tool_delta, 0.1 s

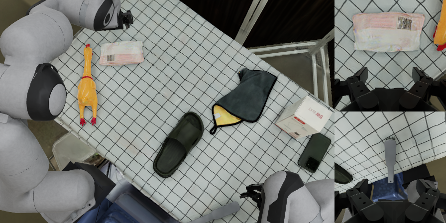R 258 1060 -95, -50 85 -19, 36 0 -93, 85. L -198 1138 574, 1 100 0, -100 1 -7, 80. Camera 1237, 0 98 21, 100 0 0

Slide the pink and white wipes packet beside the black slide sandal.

R500500500500500500499 L502500520500500500501
